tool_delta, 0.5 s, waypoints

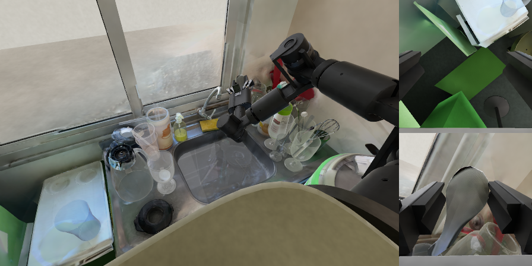R 197 471 801, 15 -5 99, 83 -53 -15, 46. L -573 320 59, -14 96 24, 97 18 -15, 78. Base. Head -32 46. Camera 730, 1 72 70, 100 -1 0

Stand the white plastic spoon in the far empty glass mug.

R484495513496498499484 L500500500500500500500 B500500500 E501500
